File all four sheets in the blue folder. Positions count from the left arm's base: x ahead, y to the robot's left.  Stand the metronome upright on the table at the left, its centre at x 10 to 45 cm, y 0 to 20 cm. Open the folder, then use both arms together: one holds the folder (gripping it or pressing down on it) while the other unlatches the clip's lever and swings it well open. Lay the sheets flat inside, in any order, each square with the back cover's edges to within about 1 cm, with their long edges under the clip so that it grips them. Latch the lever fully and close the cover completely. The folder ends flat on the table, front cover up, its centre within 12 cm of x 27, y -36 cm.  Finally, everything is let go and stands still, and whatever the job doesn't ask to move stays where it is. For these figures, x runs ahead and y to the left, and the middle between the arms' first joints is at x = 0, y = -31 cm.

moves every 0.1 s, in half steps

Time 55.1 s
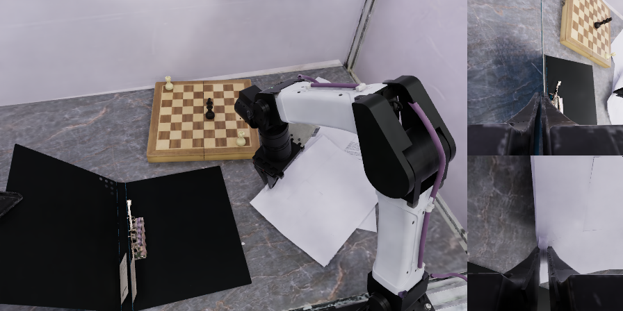C551 R523670370525595518574493433009 L407637342512541591576437518002

R450480373504420507493
R450484369503420507493
R448486371503420507493
R446488372500420508493
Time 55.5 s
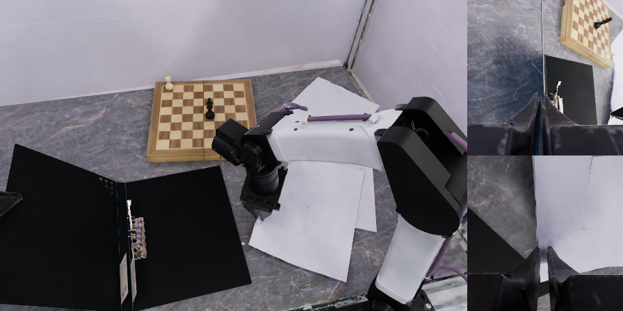C551 R514669347517595526595492469009 L407637342512541591576437518002

R439490375498418508493
R436490378498420508493
R428492387499424506493
R420494393497430505493
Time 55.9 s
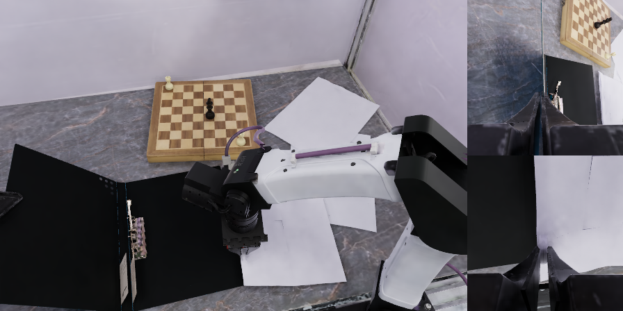C551 R503668326504595530599492510009 L407637342512541591576437518002

R405496416497450505493
R383500438497468503493
R368506469498488501493
R368512486496502499493
